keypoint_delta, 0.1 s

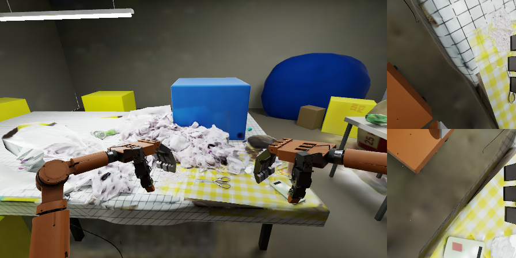R 304 408 438, 5 93 -38, -27 -35 -90, 101, tips -130 -34 145, -207 -150 122, -186 -182 118, -158 -207 106. L -164 429 512, 8 91 -40, -13 40 91, 114, tips -132 40 142, -208 171 112, -182 200 111, -153 225 99. Base. Head 0 23. Camera 629, -1 39 92, 100 1 0

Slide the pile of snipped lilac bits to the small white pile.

R500500500499499496501502504t500500500i499499500m499500500 L500500500500498496499502504t500500500i500500500m500500500r500500500 B509505503
